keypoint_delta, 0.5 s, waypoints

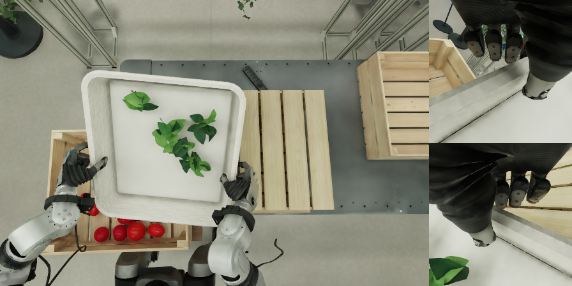R 40 585 26, -54 66 52, 78 17 60, 28, tips -9 72 139, -8 116 143, -14 81 89, -26 80 83, -44 85 83. L -270 575 67, 66 56 50, -65 10 75, 28, tips -2 76 138, -2 118 140, 6 83 88, 19 85 82, 36 92 81. Camera 1027, 1 99 17, 100 -1 0

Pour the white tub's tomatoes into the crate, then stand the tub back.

R573510490522522487479518449i500500500 L571515513522529429484528472t501500500i500500500
